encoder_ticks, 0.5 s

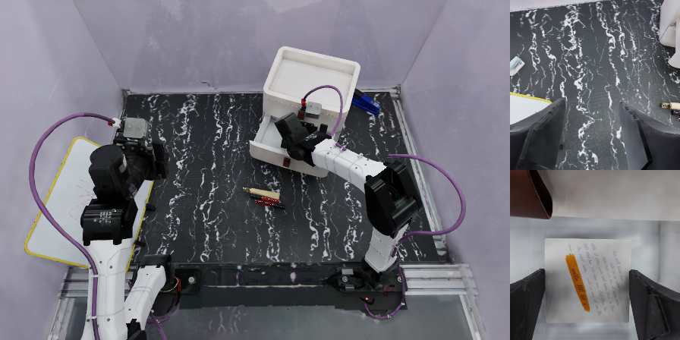R joints 36 105 78 -26 41 38, 417 -126 126, 76 -27 -59, -31 -95 5, 77. L joints 1 42 63 -39 9 3, 251 286 323, 94 -14 -31, -14 -99 -1, 54. Camera -178 32 975, 50 0 -87, -1 -100 -1
2454,3241,2935,1758,2515,2476,77,2064,2531,2763,1604,2150,2081,54

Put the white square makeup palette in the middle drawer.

2443,3244,2901,1849,2546,2455,62,2064,2531,2763,1604,2150,2081,54
